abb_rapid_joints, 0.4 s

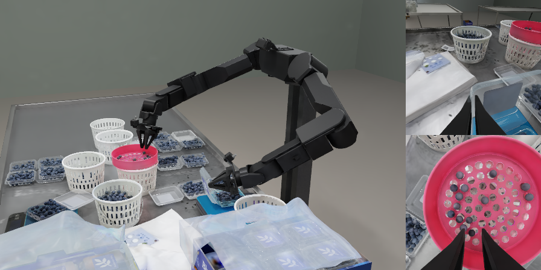R joints -69 6 72 -48 -64 -3 66, 633 -1 187, 29 22 -93, 59 -80 0, 21. L joints 34 -67 -72 88 72 1 18, 473 355 147, 89 -38 -27, -38 -92 5, 4. Camera 997 1681 858, -33 -88 -34, -94 35 0
T_ROB_R: MoveAbsJ [-69.1,5.9,72.0,-48.5,-64.4,-3.0,65.8], vmax, fine, tool0;
T_ROB_R: g_MoveTo 20.7;
T_ROB_L: MoveAbsJ [34.1,-66.5,-71.8,88.2,72.1,0.8,18.1], vmax, fine, tool0;
T_ROB_L: g_MoveTo 3.8;

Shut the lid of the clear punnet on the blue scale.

T_ROB_R: MoveAbsJ [-70.6,4.2,71.6,-41.8,-64.5,0.1,63.5], vmax, fine, tool0;
T_ROB_R: g_MoveTo 22.2;
T_ROB_L: MoveAbsJ [33.8,-66.6,-71.5,88.4,72.0,0.8,18.0], vmax, fine, tool0;
T_ROB_L: g_MoveTo 1.1;
